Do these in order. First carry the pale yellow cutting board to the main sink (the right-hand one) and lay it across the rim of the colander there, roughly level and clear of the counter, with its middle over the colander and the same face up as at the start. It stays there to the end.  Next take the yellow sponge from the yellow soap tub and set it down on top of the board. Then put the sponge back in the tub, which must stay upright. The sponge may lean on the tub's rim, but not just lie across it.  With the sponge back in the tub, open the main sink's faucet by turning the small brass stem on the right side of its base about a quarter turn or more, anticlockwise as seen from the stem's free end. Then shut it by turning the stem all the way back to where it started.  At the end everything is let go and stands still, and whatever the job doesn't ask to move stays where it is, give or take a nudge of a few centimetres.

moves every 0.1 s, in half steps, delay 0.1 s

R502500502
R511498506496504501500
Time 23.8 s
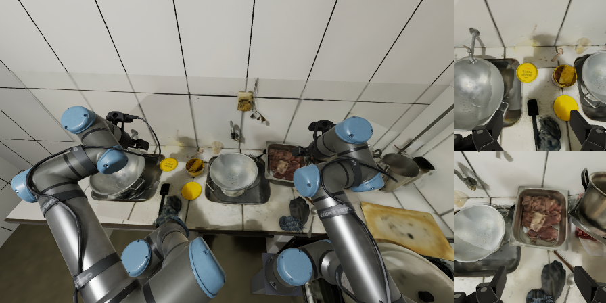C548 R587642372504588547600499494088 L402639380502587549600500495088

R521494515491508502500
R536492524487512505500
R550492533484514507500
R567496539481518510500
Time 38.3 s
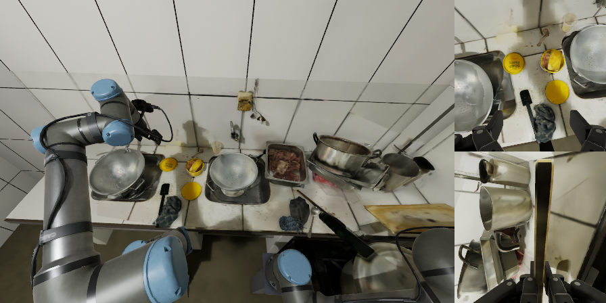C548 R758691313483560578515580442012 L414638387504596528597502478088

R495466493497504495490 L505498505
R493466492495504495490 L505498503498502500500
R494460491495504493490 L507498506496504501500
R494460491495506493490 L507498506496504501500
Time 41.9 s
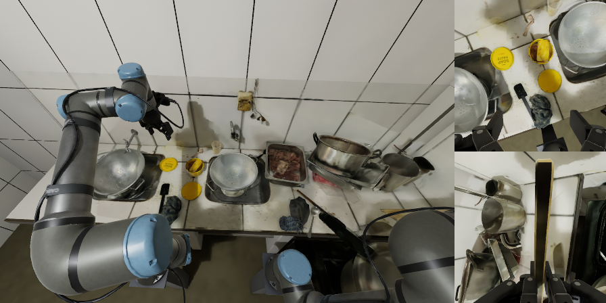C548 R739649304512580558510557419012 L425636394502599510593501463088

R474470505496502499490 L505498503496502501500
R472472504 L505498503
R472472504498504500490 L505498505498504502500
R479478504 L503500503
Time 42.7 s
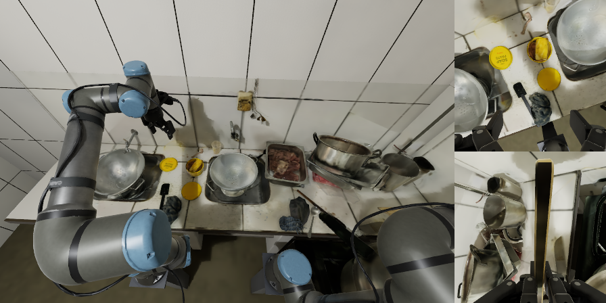C548 R731642305514582555508554416012 L427636395501600506592501461088

R472474506497504497490 L505498503
R472472506 L505500503498502500500
R472474506 L505498503
R479478504 L503500503498502502500
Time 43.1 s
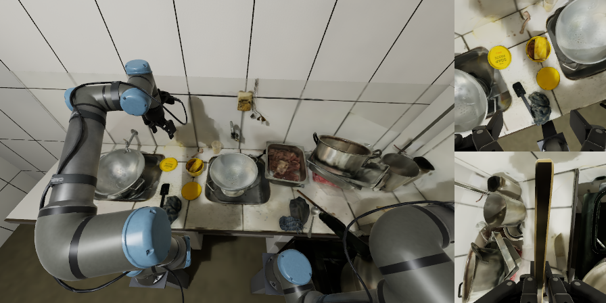C548 R726639306515583553507553415012 L428636396501600505592501460088

R478480506498502500490 L503500503
R476478505 L503500503498502502500
R472474506 L503498503
R472474504498502498490 L503498503498502500500
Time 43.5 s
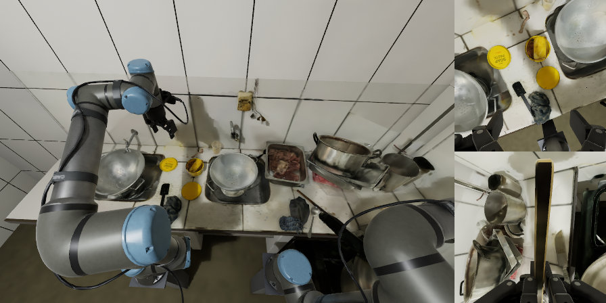C548 R721636307516584552506552415012 L428636396501600503591501459088

R472474506
R470474506498504500490 L503500503498502500500
R472474506 L505500503498502502500
R479480504 L503500503
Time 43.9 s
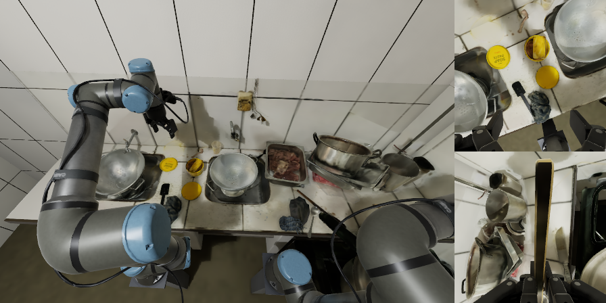C548 R716632308517585550504551414012 L429636397501600502591500458088

R479480504498500498490 L502498500
R476478505497502497490 L502498500498502500500
R470474506
R472476506498502500490 L503500503
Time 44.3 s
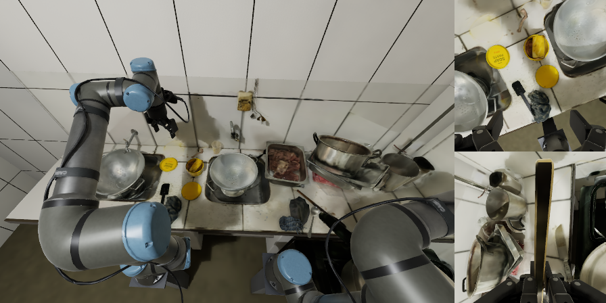C548 R712629309518585549503549413012 L429636397500600501590501457088

R471476504
R472476506498502500490 L503500503
R471474504498504498490 L503498503498502500500
R478480506
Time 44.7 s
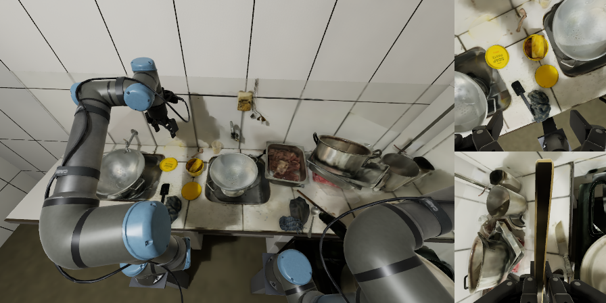C548 R708626309518586548502548412012 L430636397500600501590500457088

R479480504
R478478506498500500490
R470476506
R472474506498502500490
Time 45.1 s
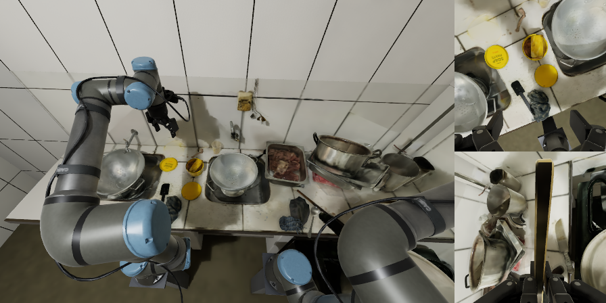C548 R703624310519587546500547412012 L430636398500600500590500456088

R472474504498504498490
R472474504 L502500500
R471476504
R477480503498500498490
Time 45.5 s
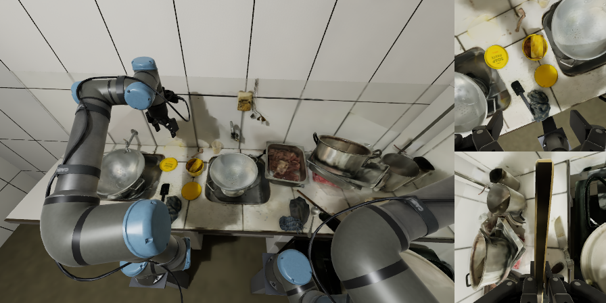C548 R699620311520587544499545411012 L430636398500600500590500456088

R478480506
R476478505498502500490
R470476506498504500490
R471474504
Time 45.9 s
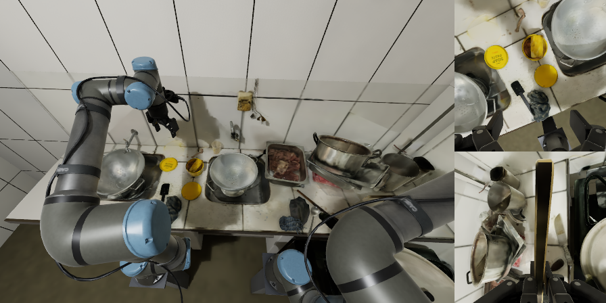C548 R695617312520588543498544410012 L430636398500600500590500456088

R472474506
R472476504498502500490
R472474506
R479478504
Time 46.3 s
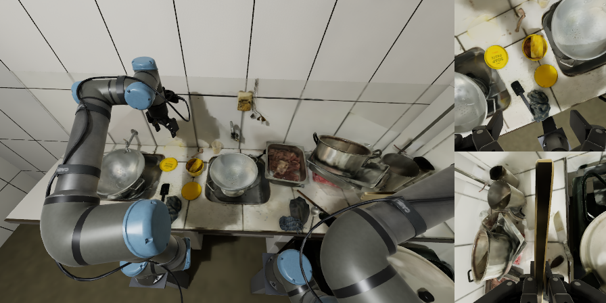C548 R690614313521589542496543410012 L430636398500600500590500456088

R479478504500502498490
R477478503
R470474506498502498490
R471476504
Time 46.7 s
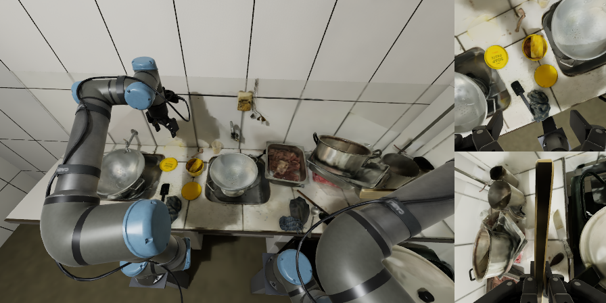C548 R686611313522589540495542410012 L430636398500600500590500456088

R471474504496502499490
R472474504
R474476507498502498490
R479480504
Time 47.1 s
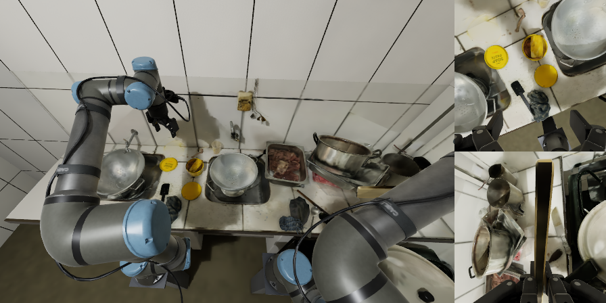C548 R681608314522590538494540409012 L430636398500600500590500456088

R479480502498502498490
R481482502
R481480504
R483482503500502500490
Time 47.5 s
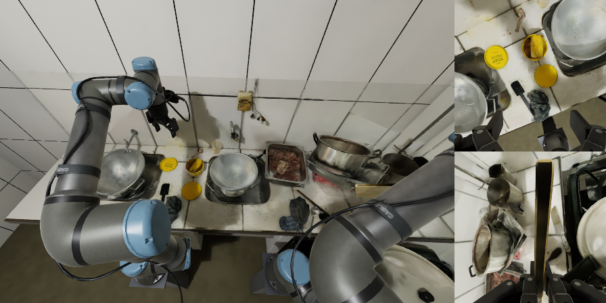C548 R678605315523590537493539408012 L430636398500600500590500456088

R483484503
R485484503
R485486501
R487486501
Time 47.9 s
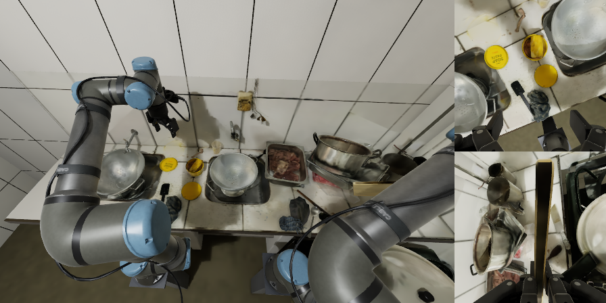C548 R675604315523590536491539408012 L430636398500600500590500456088

R487486501498500498490
R489488502
R490488500
R492488500
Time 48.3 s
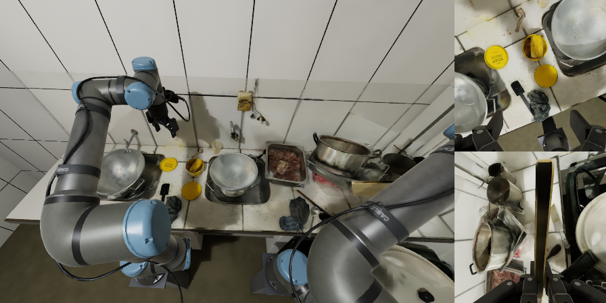C548 R673603316523591535491538408012 L430636398500600500590500456088

R491488502
R492488500
R492490500
R494490501500502498490
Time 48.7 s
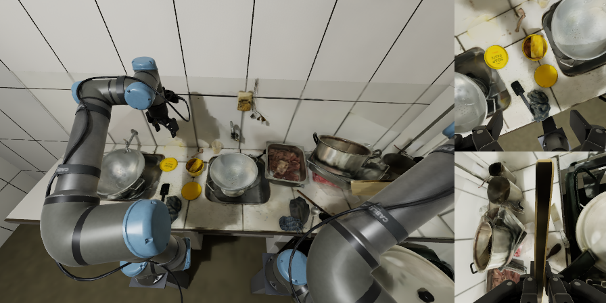C548 R672602316523591535491538408012 L430636398500600500590500456088

R494490501
R494490501
R494492501
R494492501
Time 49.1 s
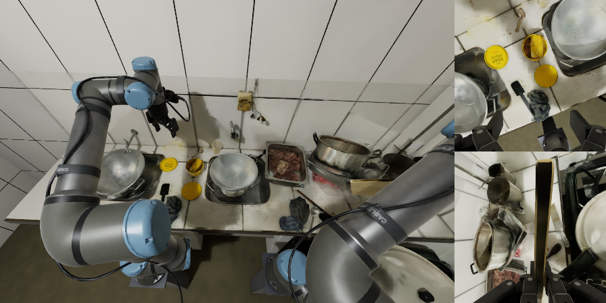C548 R671601316524591535491538408012 L430636398500600500590500456088

R492490500
R492490500
R492490500
R494490499
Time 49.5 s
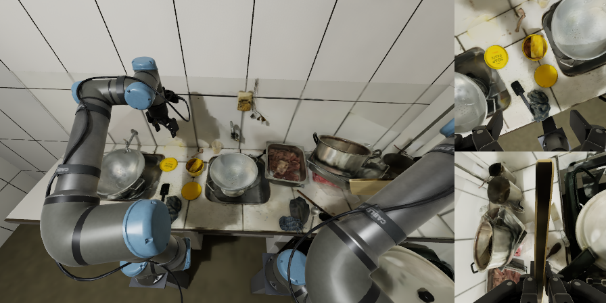C548 R670601316524591535491538408012 L430636398500600500590500456088

R496492499
R498492500
R498494500
R498494500
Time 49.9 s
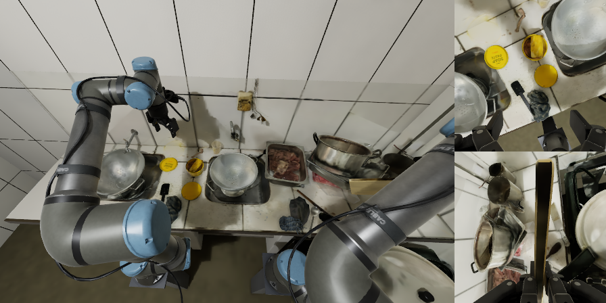C548 R670600316524591535491538408012 L430636398500600500590500456088

R498496500
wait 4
R497500503
R491502512498502502490
R484506527497502505490
R473510539496502507490
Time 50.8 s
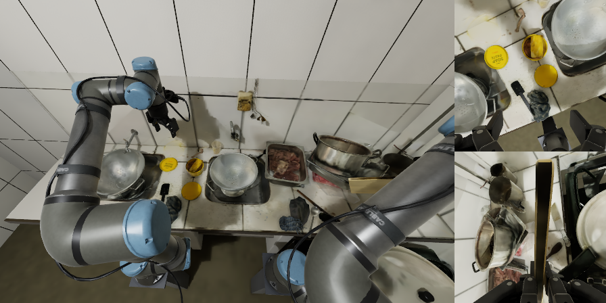C548 R669600318524591534490537408012 L430636398500600500590500456088

R464512552496500509490
R452516561496502511490
R442518569493502513490
R431518575494502511490
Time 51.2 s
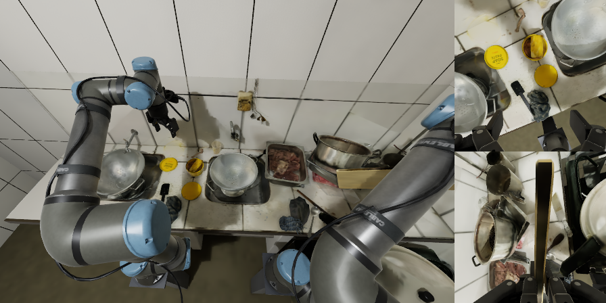C548 R662602327519593532488535407012 L430636398500600500590500456088

R420522579490502510490
R410522579490502510490
R401522579488504510490
R392522575486504509490
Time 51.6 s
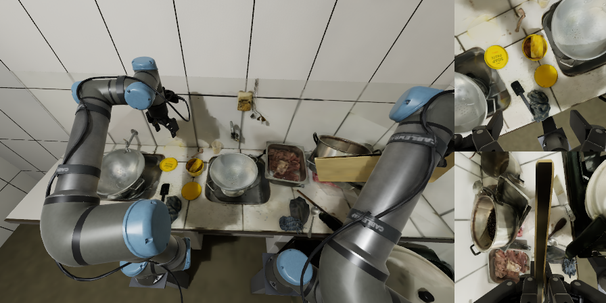C548 R649605340514595527485529406012 L430636398500600500590500456088

R385524570484504507490
R380522562485502503490
R376520555488504499490
R373520549488504497490
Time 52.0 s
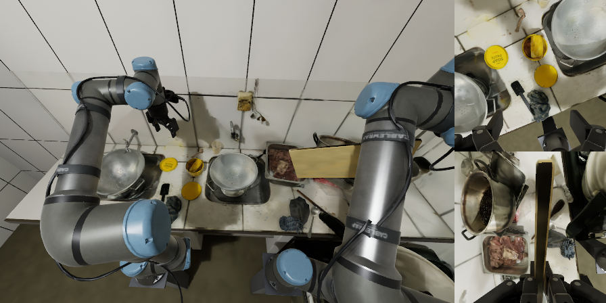C548 R625609355510598518482519404012 L430636398500600500590500456088

R371518538489504496490
R371516530490502492490
R373514522492502488490
R376514515495502487490
